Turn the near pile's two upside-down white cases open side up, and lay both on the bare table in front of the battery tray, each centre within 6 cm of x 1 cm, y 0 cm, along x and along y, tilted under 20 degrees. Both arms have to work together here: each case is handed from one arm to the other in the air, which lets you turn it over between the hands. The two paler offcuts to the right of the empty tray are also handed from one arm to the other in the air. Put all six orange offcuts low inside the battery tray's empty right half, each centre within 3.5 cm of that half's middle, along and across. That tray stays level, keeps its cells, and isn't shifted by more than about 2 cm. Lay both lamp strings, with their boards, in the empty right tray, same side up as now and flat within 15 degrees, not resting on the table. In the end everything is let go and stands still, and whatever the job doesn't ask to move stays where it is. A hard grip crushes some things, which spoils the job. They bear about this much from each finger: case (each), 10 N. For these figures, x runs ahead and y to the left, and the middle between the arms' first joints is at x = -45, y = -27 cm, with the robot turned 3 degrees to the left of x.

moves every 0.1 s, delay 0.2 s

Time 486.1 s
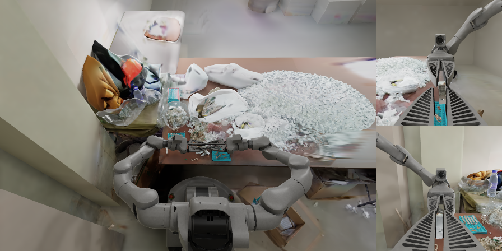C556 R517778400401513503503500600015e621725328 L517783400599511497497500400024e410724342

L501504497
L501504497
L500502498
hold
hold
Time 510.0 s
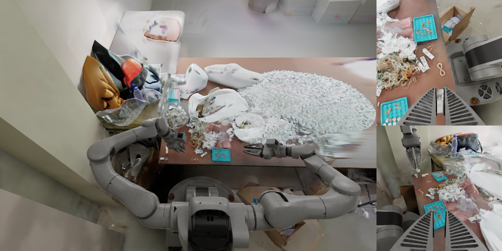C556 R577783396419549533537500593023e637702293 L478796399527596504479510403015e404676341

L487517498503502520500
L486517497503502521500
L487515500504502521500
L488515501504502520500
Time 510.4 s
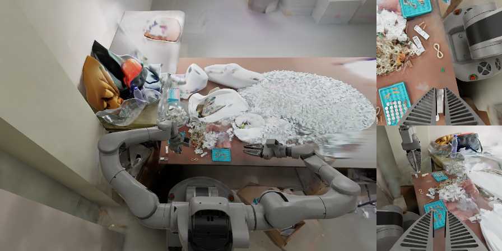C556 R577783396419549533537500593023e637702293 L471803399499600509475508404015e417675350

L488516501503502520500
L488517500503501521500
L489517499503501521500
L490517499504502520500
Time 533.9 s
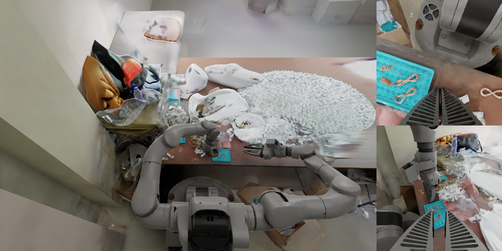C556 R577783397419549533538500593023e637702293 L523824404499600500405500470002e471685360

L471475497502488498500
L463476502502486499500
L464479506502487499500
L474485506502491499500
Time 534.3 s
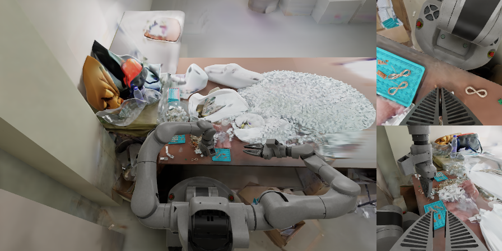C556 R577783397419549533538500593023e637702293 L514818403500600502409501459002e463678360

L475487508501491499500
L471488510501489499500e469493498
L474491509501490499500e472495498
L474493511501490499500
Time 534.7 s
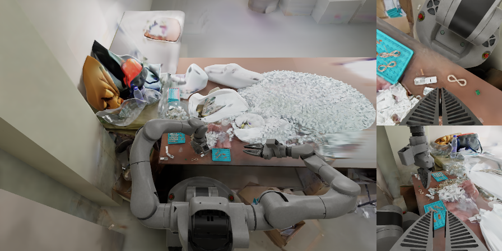C556 R577783397419549533538500593023e637702293 L501813406501600504416503445002e451672360

L470494515502489499500
L476494513502491498500
L477495514501491498500
L473496518501489499500
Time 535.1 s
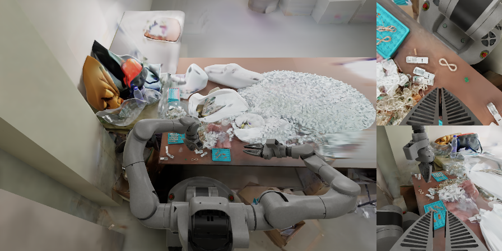C556 R577783397419549533538500593023e637702293 L492811410502600506423505437002e444671359

L477497518501490499500
L479499520501490499500
L476501523501488499500
L480503518501490499500e489510500
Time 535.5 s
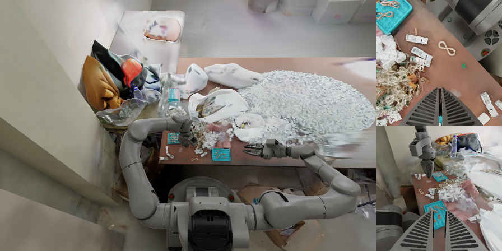C556 R577783397419549533538500593023e637702293 L482811419502600508433508426002e439673359

L482505520501490499500e492514502
L481508526501489499500
L483507522501491499500
L491508519500492499500
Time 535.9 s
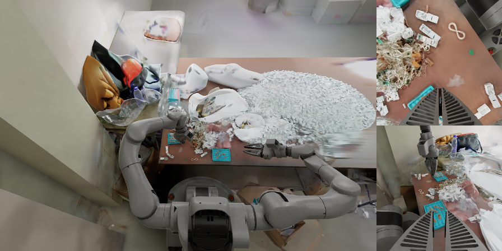C556 R577783397419549533538500593023e637702293 L473813428501599511445510417002e438677359

L496508519500492498500
L498509517500493498500
L499507513500495499500
L501504507500497499500
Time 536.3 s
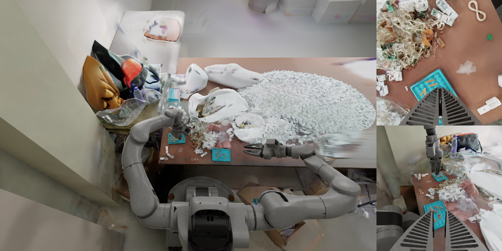C556 R577783397419549533538500593023e637702293 L470816436501599512453511412002e440682361

L503504504500498499500
L504505505500498499500
L504505506500497498500
L504504505
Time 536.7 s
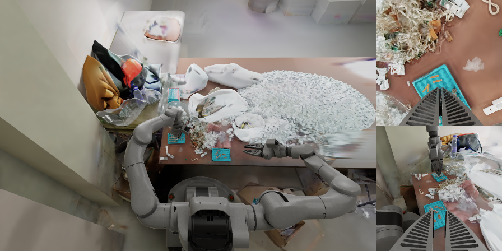C556 R577783397419549533538500593023e637702293 L469818439500599513456512411002e442685362

L504504503
L504504501
L504505499
L504505499
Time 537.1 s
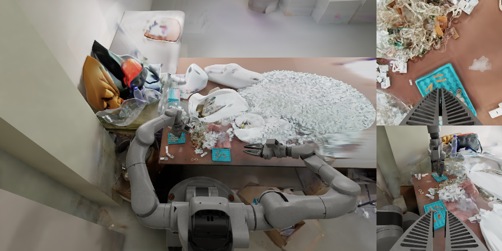C556 R577783397419549533538500593023e637702293 L469820440501599513458512410002e444688362

L504503500
L504500500
L504499500
L504498500500499499514
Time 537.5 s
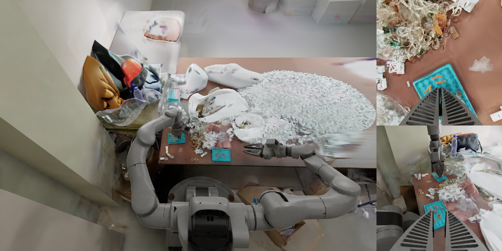C556 R577783397419549533538500593023e637702293 L469821440501599513458512410002e444689362

L504498500500499499508
L504498500
L503499500
L502499501
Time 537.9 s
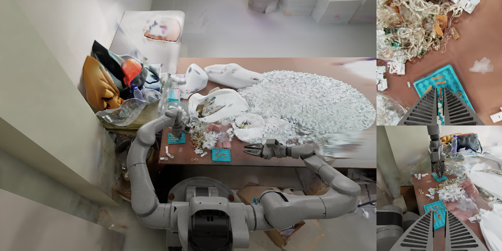C556 R577783397419549533538500593023e637702293 L470821440501599513459512410010e444689362

hold
hold
hold
hold
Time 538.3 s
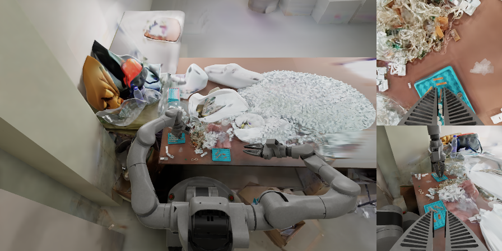C556 R577783397419549533538500593023e637702293 L470821440502599513459512410010e444688362

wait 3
L506489495499502501500
L512477490499503501500
L521476486499505500500
L524481483499505500500
L526485480498506501500
L517489487499504501500
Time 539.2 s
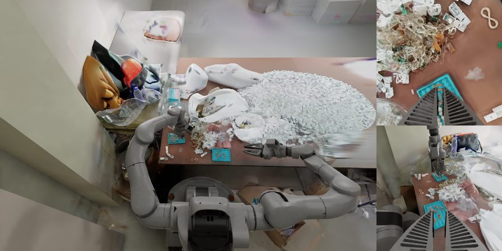C556 R577783397419549533538500593023e637702293 L478814435502599511454510412010e444682362

L519493487499504501500
L525494482498505501500
L531494478498506500500
L520496486499504500500
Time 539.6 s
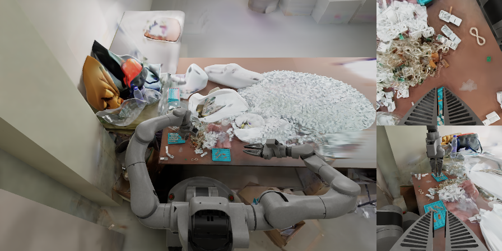C556 R577783397419549533538500593023e637702293 L488811427501600508448507415010e446678361

L519498486499504501500
L525499482498505501500
L531500477498506501500
L519500486499504500500
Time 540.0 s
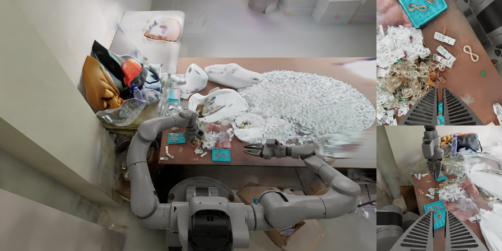C556 R577783397419549533538500593023e637702293 L496810421501600506443505418010e449677361

L519502485499504500500
L525505482498505501500
L529507479498506501500
L519506484499504500500
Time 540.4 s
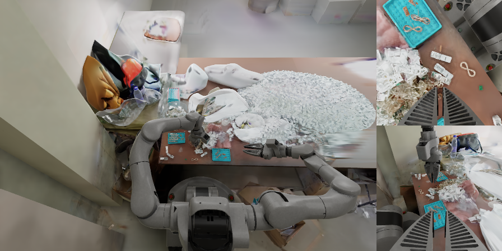C556 R577783397419549533538500593023e637702293 L506811414501600503438503422010e454677361

L514508487499503500500
L514510488499503501500
L514510489499503501500
L511508491499503500500
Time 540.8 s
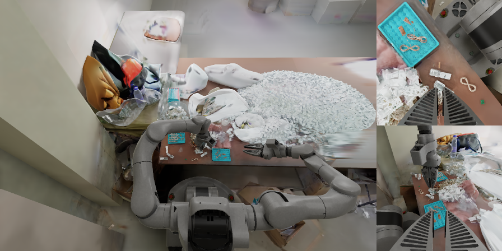C556 R577783397419549533538500593023e637702293 L512813409500600502435502424010e458678361

L507506493
L506505495499502500500
L506504496
L505504496
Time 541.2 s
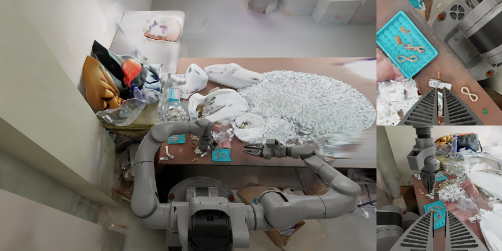C556 R577783397419549533538500593023e637702293 L515816406500600501433501426010e461680361

L505504496500502500500
L504504497
L504503498500502500500
L503502499
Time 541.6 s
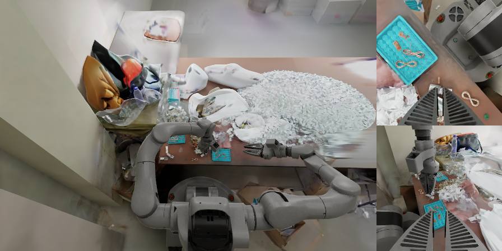C556 R577783397419549533538500593023e637702293 L517817405500600500432500427010e463681361

L501502500
hold
hold
hold
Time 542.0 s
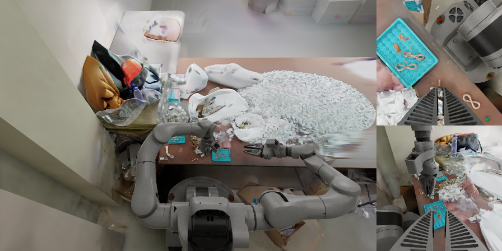C556 R577783397419549533538500593023e637702293 L518817404500600500431500427010e463681361

hold
hold
hold
L503505497
L506509494
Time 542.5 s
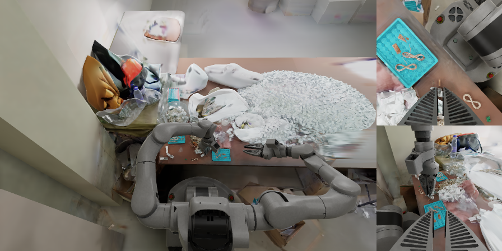C556 R577783397419549533538500593023e637702293 L518818404500600500431500428010e464682361

L507510494
L505508496
L502508498
L500507500
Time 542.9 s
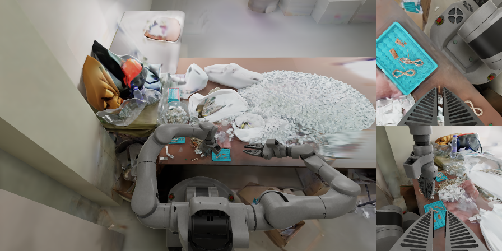C556 R577783397419549533538500593023e637702293 L520821402500600500431500428010e465684361

L499507501
L499507501
L499505501
L498505501
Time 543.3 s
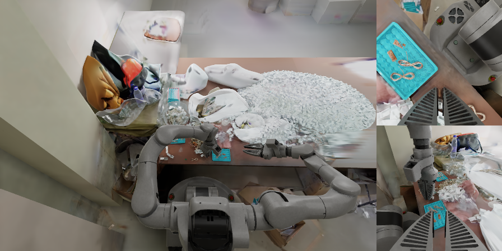C556 R577783397419549533538500593023e637702293 L521823402500600500431500428010e466685361

L498505501
L499504500
hold
hold
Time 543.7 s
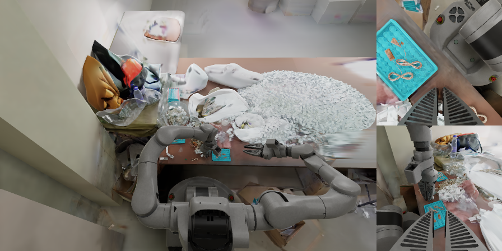C556 R577783397419549533538500593023e637702293 L520824402500600500431500428010e466686361

hold
L500501500500500501495
L500501500500500501495
hold
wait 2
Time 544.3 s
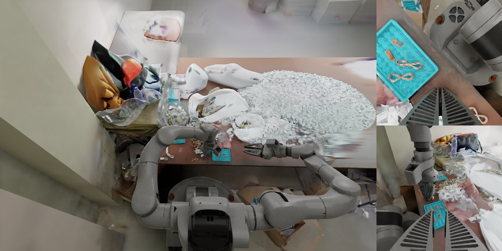C556 R577783397419549533538500593023e637702293 L521824402500600500431500428002e467686361

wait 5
L498495500
L498489500
L484480499501497500500
L471474499502494499500
L464475504502493499500
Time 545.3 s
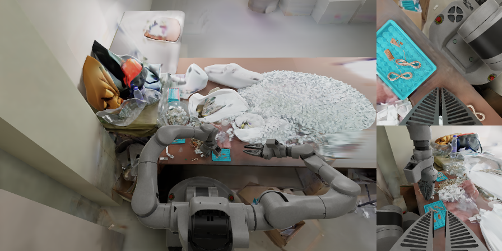C556 R577783397419549533538500593023e637702293 L518822401499600500431500427002e463683361

L464479507502494499500
L474485506502495499500
L475488509502495499500
L471489513502495499500
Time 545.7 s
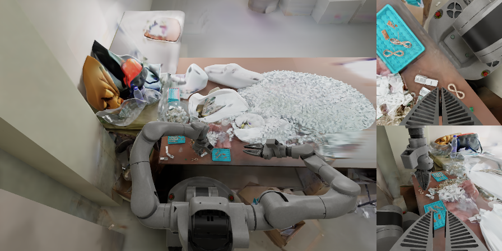C556 R577783397419549533538500593023e637702293 L505814402500600503437503423002e451676361

L475491512501495499500e476497497
L476492514502496499500e477500497
L473495516502495499500
L476497514501496499500
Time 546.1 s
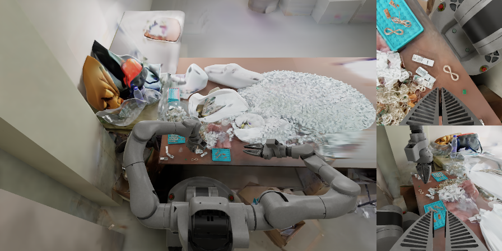C556 R577783397419549533538500593023e637702293 L493811408501600506443505418002e441674359

L478497520502496499500
L475499525502495499500
L479499522502496500500
L481503522501496500500
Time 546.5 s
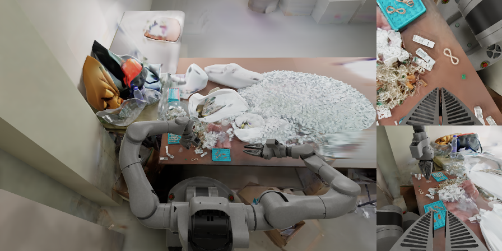C556 R577783397419549533538500593023e637702293 L483811416501600508448507415002e437675359

L481506525501496499500
L484506522501496499500e495513502
L489508520501496500500
L492510521501496499500
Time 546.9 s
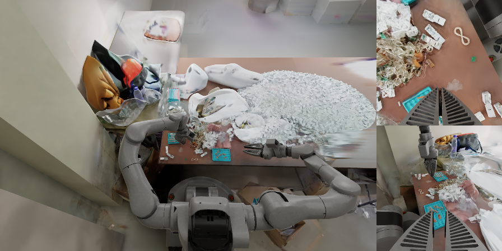C556 R577783397419549533538500593024e637702293 L476813425501600510453509412002e436678359

L494509520501497499500
L497507516
L500507512501499500500
L502506509
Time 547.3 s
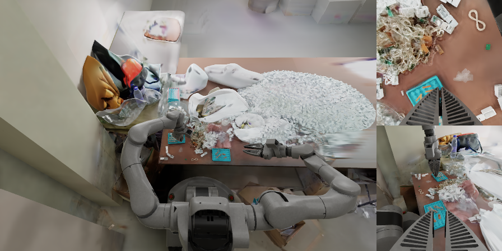C556 R577783397419549533538500593024e637702293 L473816432501599511456510411002e437683360

L503505508501499499500
L503504507
L502503506
L503501504
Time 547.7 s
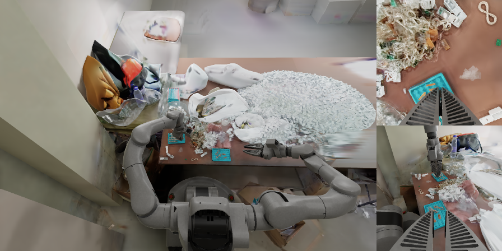C556 R577783397419549533538500593024e637702293 L472819435501599512458511410002e440686361

L503502502
L503503502
L503504502
L504503502
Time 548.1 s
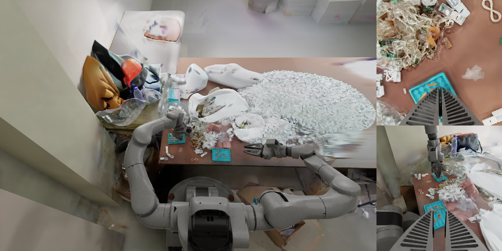C556 R577783397419549533538500593024e637702293 L472821435501599512458511410002e440687362

L504501501
L503499501
L503498502500499500508
L503498501500499500508
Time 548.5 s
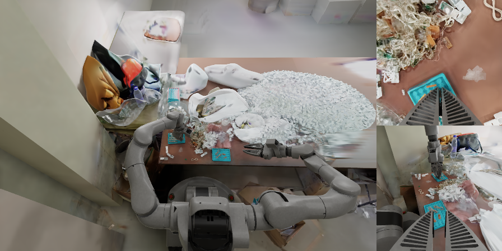C556 R577783397419549533538500593024e637702293 L472822436501599512458511410003e441688362

L503498501500500499507
hold
L502499500
hold
